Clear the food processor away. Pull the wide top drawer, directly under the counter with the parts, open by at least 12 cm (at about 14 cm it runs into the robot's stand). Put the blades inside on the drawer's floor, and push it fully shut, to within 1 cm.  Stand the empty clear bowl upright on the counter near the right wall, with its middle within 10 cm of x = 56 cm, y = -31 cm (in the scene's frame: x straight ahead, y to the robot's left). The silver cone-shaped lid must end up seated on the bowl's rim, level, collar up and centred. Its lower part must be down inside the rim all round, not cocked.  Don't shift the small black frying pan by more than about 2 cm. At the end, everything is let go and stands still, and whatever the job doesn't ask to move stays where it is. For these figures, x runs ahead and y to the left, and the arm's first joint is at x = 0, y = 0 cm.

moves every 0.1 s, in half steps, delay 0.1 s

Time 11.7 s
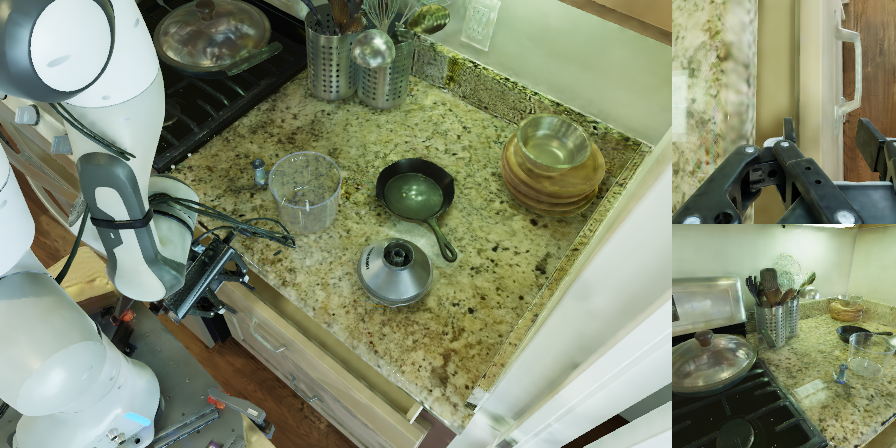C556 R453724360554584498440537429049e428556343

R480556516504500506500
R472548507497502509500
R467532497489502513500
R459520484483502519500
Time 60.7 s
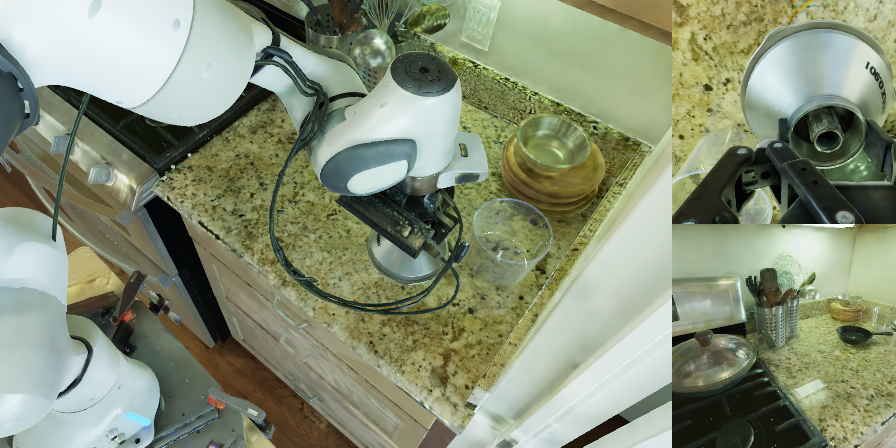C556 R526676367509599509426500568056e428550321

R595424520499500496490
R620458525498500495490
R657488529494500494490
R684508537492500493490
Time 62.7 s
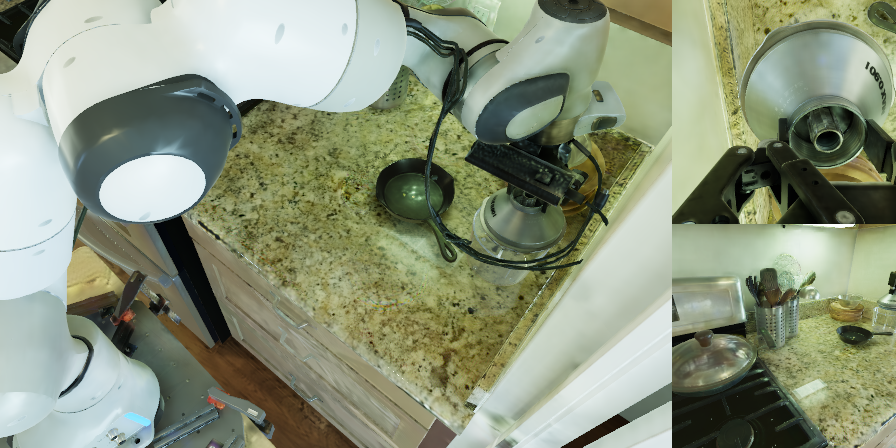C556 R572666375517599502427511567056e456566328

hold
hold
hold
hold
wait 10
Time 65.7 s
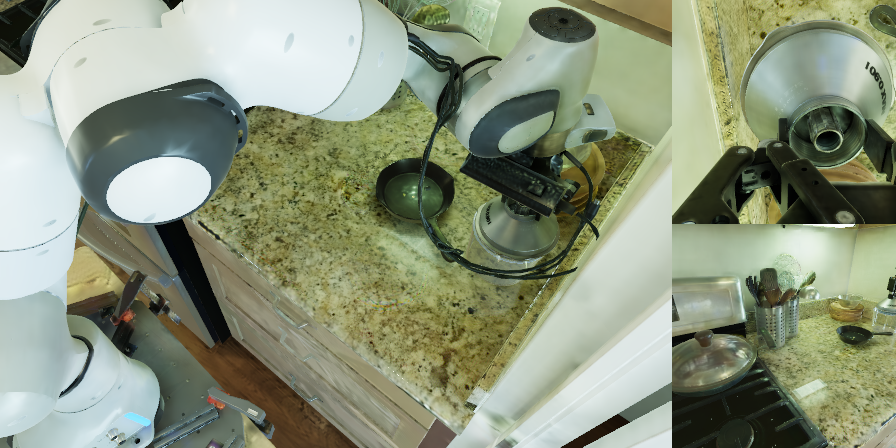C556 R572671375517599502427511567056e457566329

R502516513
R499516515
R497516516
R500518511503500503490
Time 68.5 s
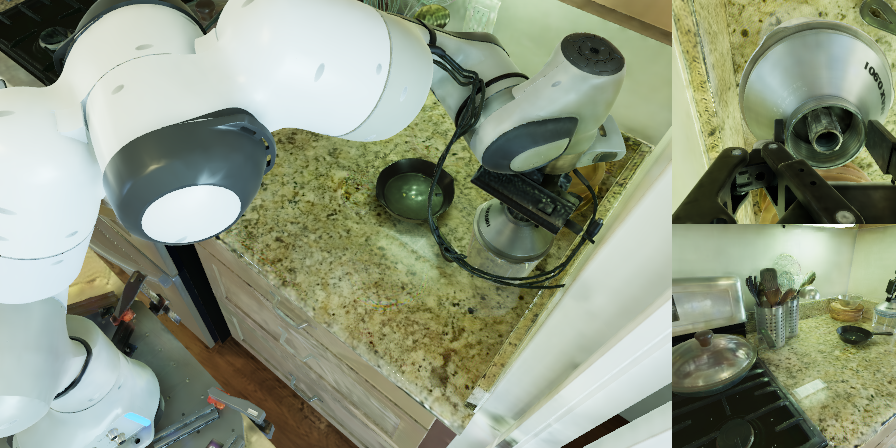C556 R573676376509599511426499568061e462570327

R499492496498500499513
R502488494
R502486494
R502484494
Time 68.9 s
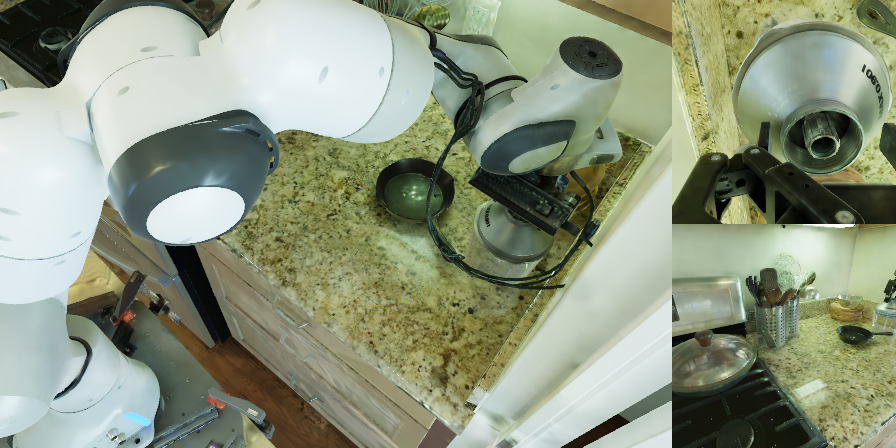C556 R572677377508599511426498567079e463571327

R502486494
R500488494
R498490493
R496494492
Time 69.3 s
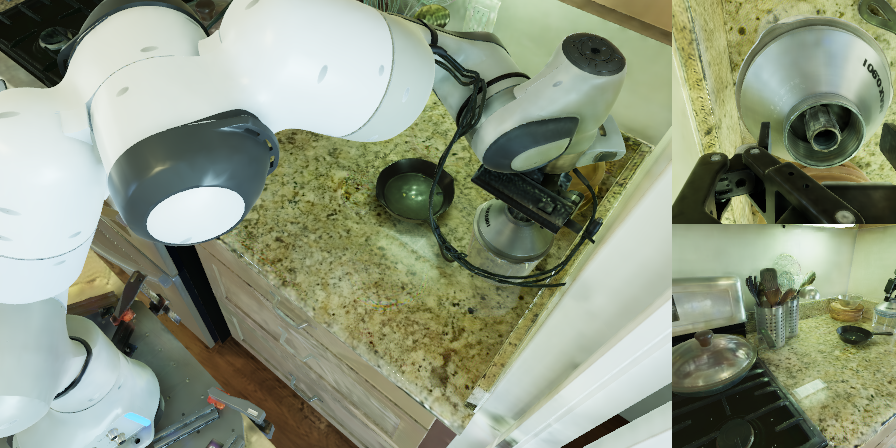C556 R573676377508599511426499567079e463571327

R496496492
R496480494498500499508
R495464496498500499508
R487436500498500499506
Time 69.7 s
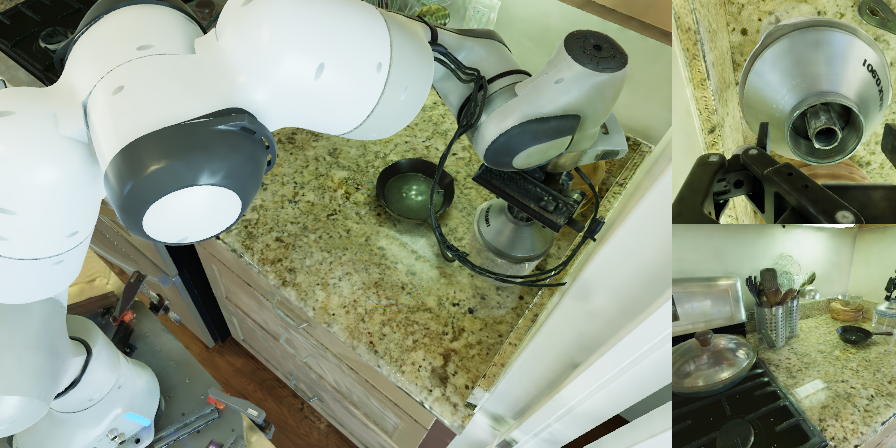C556 R573675376508599511426499568084e462570327

R482414504
R473402510
R465400515
R467420516
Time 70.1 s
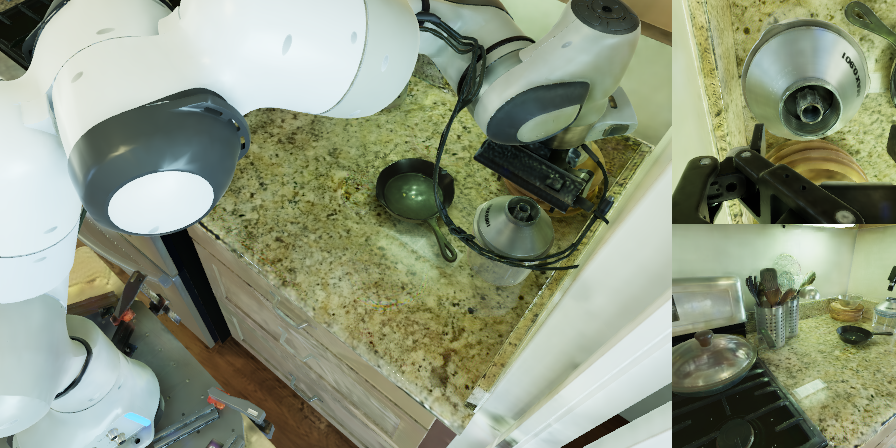C556 R570662376509599510425500567087e457566326

R469442515
R479472512
R487494508504506501500
R492508506504506501500
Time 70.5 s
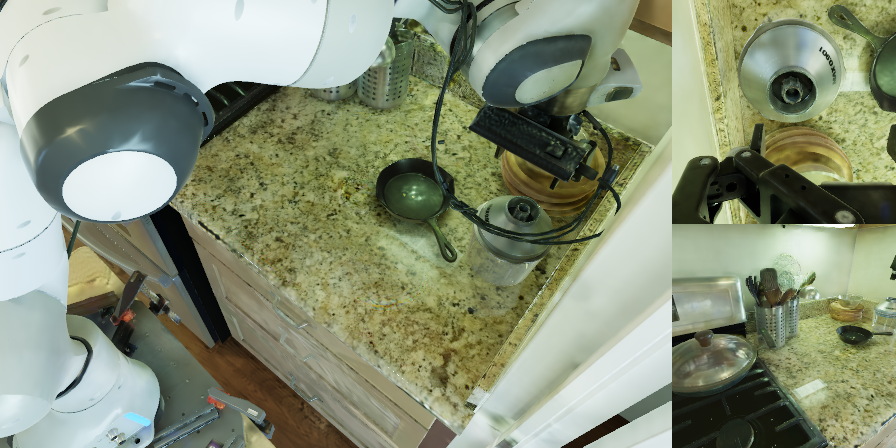C556 R567652378509599509425501566087e452562326

R492512506504506501500
R494510506504506501500
R494508506504506501500
R496506505
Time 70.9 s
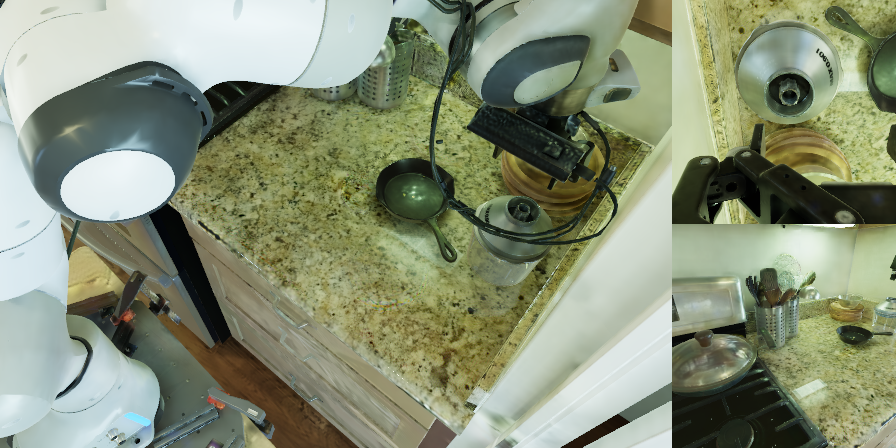C556 R566652378509599509425500566087e452562326

R499504504
hold
hold
hold
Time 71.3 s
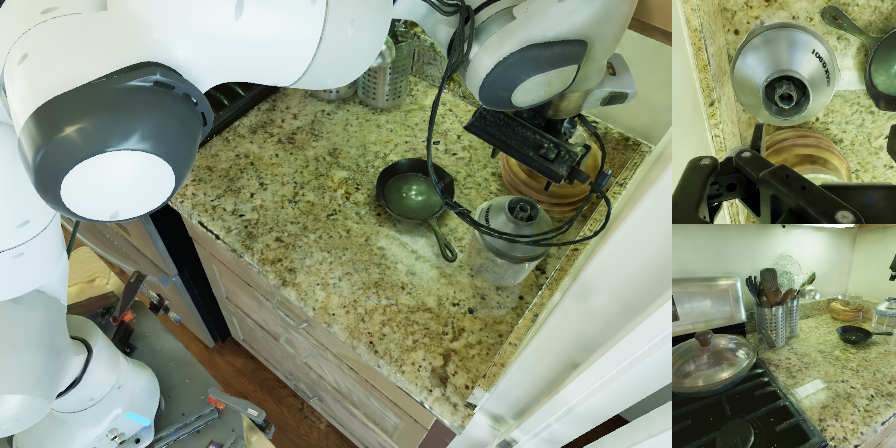C556 R566653378508599510427499568087e452562326

hold
hold
hold
hold
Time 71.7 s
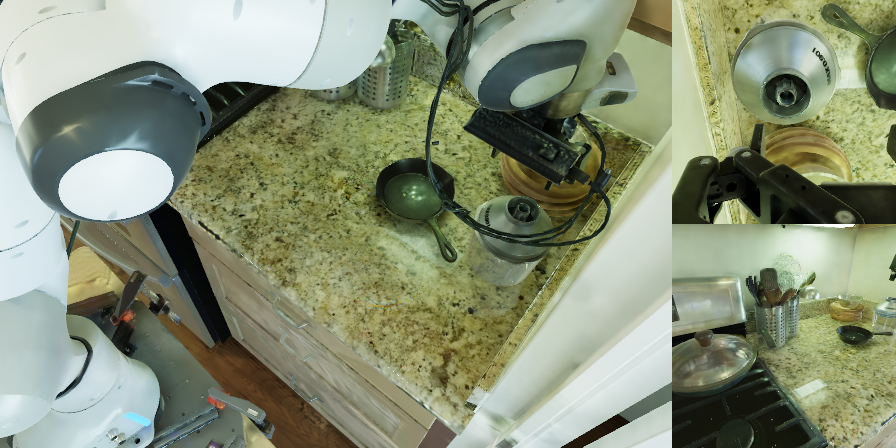C556 R566653378509599510427499568087e452562326

hold
hold
hold
hold
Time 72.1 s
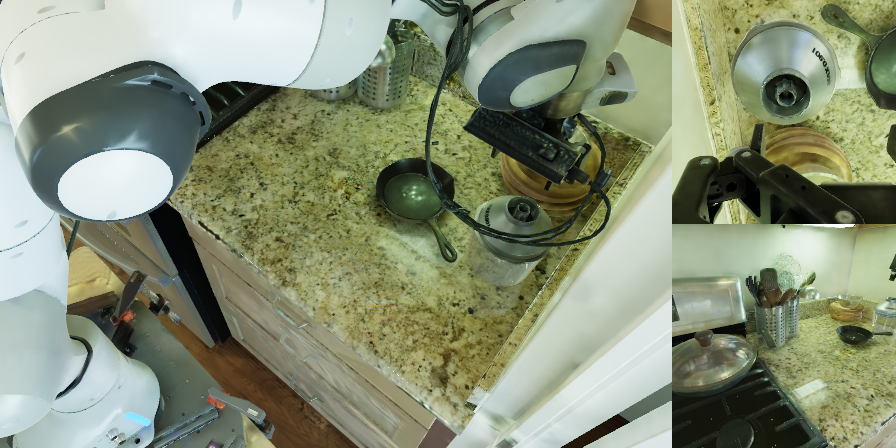C556 R566653378509599510427499568087e452562326

hold
hold
hold
hold
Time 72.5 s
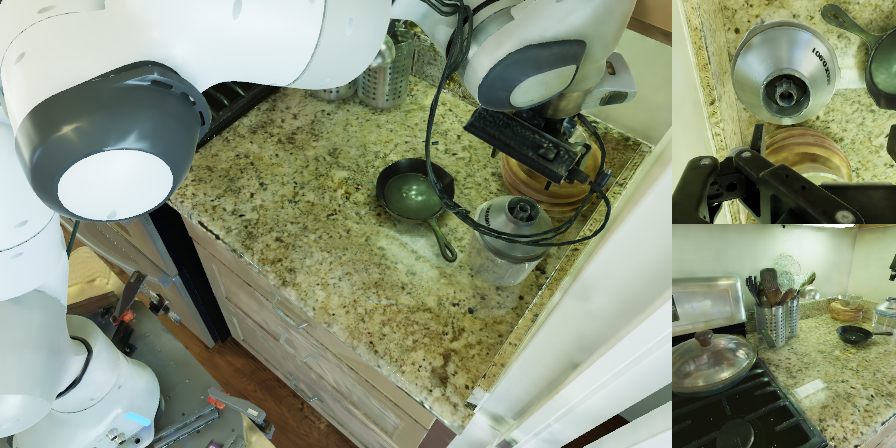C556 R566653378509599510427499568087e452562326

hold
hold
hold
hold
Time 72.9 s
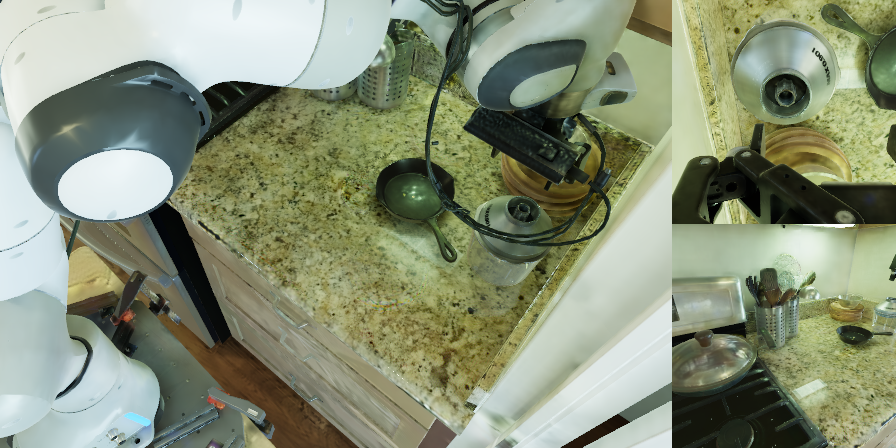C556 R566653378509599510427499568087e452562326

done
